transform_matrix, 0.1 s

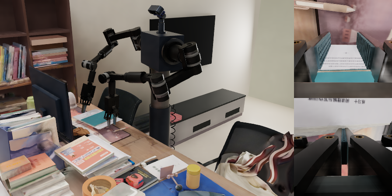R 571 -248 54, 34 15 -93, 85 38 37, 0. L 437 47 51, 3 -8 -100, 92 39 -1, 40. Base. Head 0 49. Camera 904 1716 863, -38 -86 -34, -92 40 0
right matrix: -0.408 0.848 0.338 0.571 0.913 0.381 0.147 -0.248 -0.004 0.369 -0.929 0.054; gripper: 0.000
left matrix: -0.393 0.919 0.028 0.437 0.916 0.393 -0.079 0.047 -0.083 -0.005 -0.997 0.051; gripper: 0.040
base: 0.000 0.000 0.000
head: -0.001 0.857

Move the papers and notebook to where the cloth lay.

right matrix: -0.347 0.871 0.348 0.541 0.938 0.323 0.126 -0.219 -0.003 0.370 -0.929 0.062
left matrix: -0.334 0.942 0.021 0.425 0.939 0.335 -0.082 0.084 -0.084 -0.007 -0.996 0.059; gripper: 0.041
head: 0.000 0.855
